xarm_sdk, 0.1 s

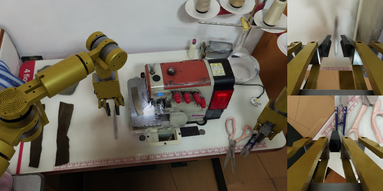R 327 -436 24, -7 -6 -100, 73 68 -9, 0. L 482 117 66, -6 -1 -100, 0 -100 1, 23. Camera 9 48 986, 50 -5 -86, -11 -99 0
right.set_servo_cartesian([327.0, -436.2, 23.6, -175.0, -0.2, 133.0])
right.set_gripper_position(0)
left.set_servo_cartesian([482.4, 117.0, 66.1, 179.2, 3.6, 0.2])
left.set_gripper_position(213)

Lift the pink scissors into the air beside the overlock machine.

right.set_servo_cartesian([328.0, -438.2, 23.7, -174.9, 0.0, 132.9])
left.set_servo_cartesian([482.5, 117.2, 66.0, 179.2, 3.6, 0.2])
left.set_gripper_position(218)
